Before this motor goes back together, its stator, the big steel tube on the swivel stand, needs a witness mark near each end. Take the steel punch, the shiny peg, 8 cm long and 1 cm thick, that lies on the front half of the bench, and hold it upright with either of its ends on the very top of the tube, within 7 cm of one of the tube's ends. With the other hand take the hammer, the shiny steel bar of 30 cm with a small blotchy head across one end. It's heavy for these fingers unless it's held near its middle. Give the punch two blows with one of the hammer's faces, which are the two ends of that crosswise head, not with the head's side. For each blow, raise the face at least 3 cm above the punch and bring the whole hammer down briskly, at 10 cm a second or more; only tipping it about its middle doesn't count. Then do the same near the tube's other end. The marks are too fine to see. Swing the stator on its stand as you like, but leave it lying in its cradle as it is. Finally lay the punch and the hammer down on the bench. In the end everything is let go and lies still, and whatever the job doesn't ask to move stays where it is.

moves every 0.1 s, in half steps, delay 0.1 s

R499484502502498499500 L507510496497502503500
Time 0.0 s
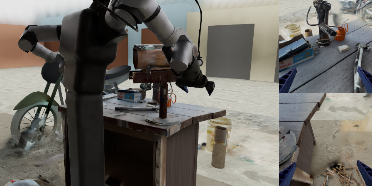C511 R569553523542559569585501447103e496466448 L446551658591526533534500406103e339489604

R499470504505494497500 L513520489494506507500
R498432508512488495500 L532540473486512515500
R498404508516482494500 L545558464478514521500
R502382509519480491500 L558564453473512524500
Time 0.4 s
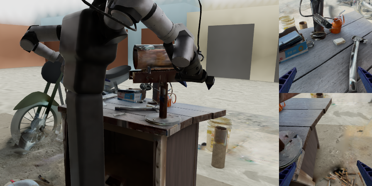C511 R568544525537554575589503454103e493466447 L450558655589537526530496405103e341490612

R502372509522480489500 L562570446469510525500
R501366511523478490500 L565564441468506520494
R499364510523476490500 L563562442470502519494
R499362510522478489500 L555550449475500516500
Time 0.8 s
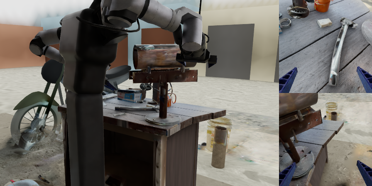C511 R566515528524537590596504473103e489467446 L463575643581558510528477407098e348499630

R501364511522478489500 L547540457480498513500
R499382510520480489500 L531526471485496508500
R500400508517484490500 L521514483490498506500
R500432506512488495500 L510508492
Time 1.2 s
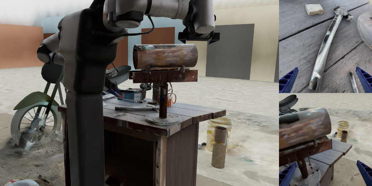C511 R565491529512523597599501487103e492468446 L469581636576565504532469411098e355509636

R501456504507492496500 L505502497
R501480502
R502490501
R500496500
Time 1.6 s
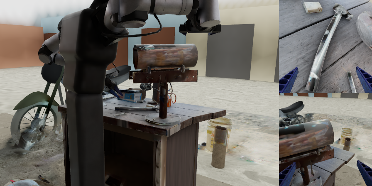C511 R566486530510520598600500490103e494468447 L470581636576565504532468411098e356510636

hold
R499496502
R499496502
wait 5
R497498505 L500504494495498503487
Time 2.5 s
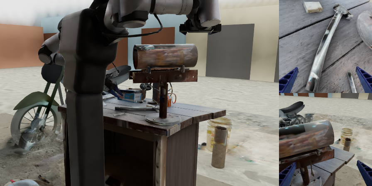C511 R566485530509520598600500490103e494468447 L470581636576565504532468411098e357510636

R492496508500496500500 L499508487492496508487
R483490516502492501500 L513520468484494514480
R477484525502488501500 L529528452477490517486
R463478538502482501500 L550538439476488519480
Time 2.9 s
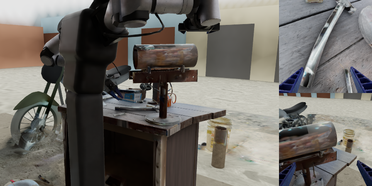C511 R563484532506519598600500494103e495467448 L471585632570572501539463416076e361516637

R457472546504478501500 L562546432475488522487
R452470549504474501500 L557544426483494526481
R452470549504474501500 L546542427492498529486
R457474544502478501500 L509524442506506531481
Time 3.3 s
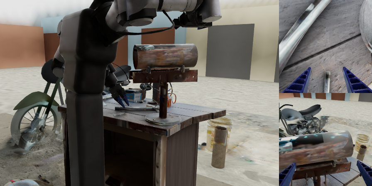C511 R554478542489516598599500511103e500466450 L481595618555583495553461425051e379533634

R463478538502482501500 L473506460516516531488
R469482529502484501500 L459492477520518526494
R475486524502488501500 L458486487520518520500
R485492517502492501500 L469488494513512512500
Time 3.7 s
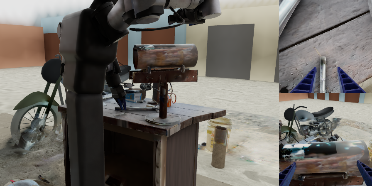C511 R547473549476514596597500524103e505464453 L474596611533594503551484416036e393540633

R491496510 L483492495507508506500
R495502503 L493496496
R498504501
Le502496509
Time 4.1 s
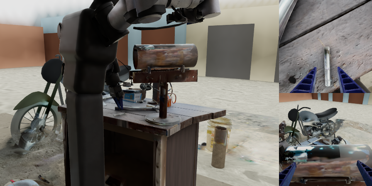C511 R545472551474514596596500526103e506463453 L472595610531595504549488414036e395540633

Le502496509
hold
hold
hold
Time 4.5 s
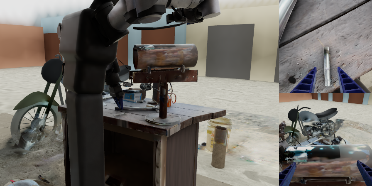C511 R545472551474514596596500526103e505463453 L472595610531595504549488413036e395540634

L504512501500500500495
L508526502500500500495
L509532505500498500492
L510532501500498500494
L506528500499498502493
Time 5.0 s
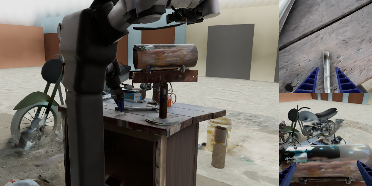C511 R545472551474514596597500526103e505463453 L474600610532595505549488414028e395540634

L504524499
L504516501
L502510501
L502504501500500500477
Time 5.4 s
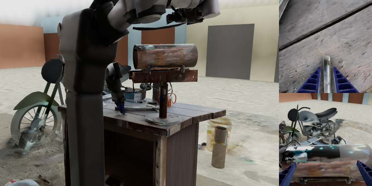C511 R545472551474514596597500526103e505463453 L475604610531595504550488414023e396541633

L502502499500500500477
L501500498500500500490
L501500498500500500490
L500500500500500500490
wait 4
R499500502500498500495 L501488502499496498490
R499500504500498500495 L501474504495492497490
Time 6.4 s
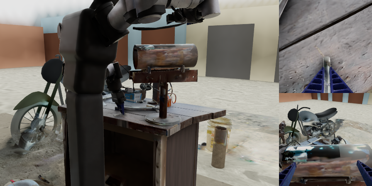C511 R545472551474514596597500526102e505463453 L475604610531595504550487414010e395541633

R498498508500498500491 L501462513483478493490
R496498514502500501493 L505454520476466489490
R493498519502498501491 L512450526470460488490
R490500522502498501494 L514450524466460487490
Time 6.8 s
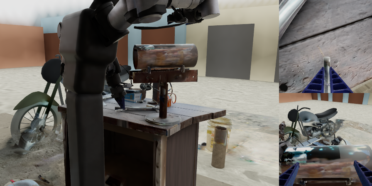C511 R545472553474513596596500527090e506463454 L477594612538593495565470431010e390539633

R490498528502498501491 L517448529466458489490
R487500532502496501493 L519448528463458490490
R486500538502496501490 L528442528462460488490
R485500541504496501493 L528440526462462488490
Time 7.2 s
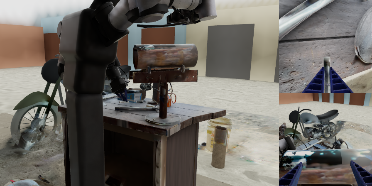C511 R543472558473512595596500528080e508462455 L480585616547587484577451459010e386538632

R482498545504496501491 L532436527459464489490
R481500547502496501494 L537432524459464491490
R481500547504496501491 L543424524458466493490
R481500547504496501494 L547418519458470493490
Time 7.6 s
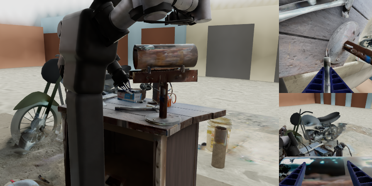C511 R540472568471509595596500529069e511461457 L487571620558577472579439497010e388539631

R481502547502496501491 L551412520458472493490
R481500547504496501493 L550406513458474493490
R483500547504496501490 L553402510460478494490
R483502547501496502494 L554400506460482494490
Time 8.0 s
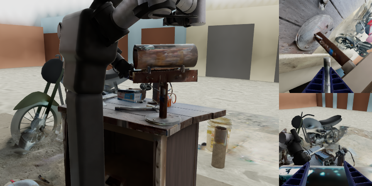C511 R537472579469506595595500531056e515458462 L499549622568562461573442536010e399540634

R482502545501496502491 L553396502462484496490e556488531
R482502543504496501494 L552396497462484496490e555482533
R485502541504496501491 L553394494466486497490
R485504540501496502494 L551392489465488499490
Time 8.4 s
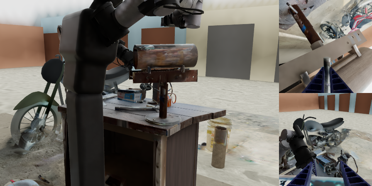C511 R534471587467503594594500533047e519455466 L509530622574550454567453557010e409538639

R486502536502496501495 L546388481467490499490
R487502532 L543392478468490502490
R491502527 L540392473468490502490
R489500524502498501500 L536392472470488504490
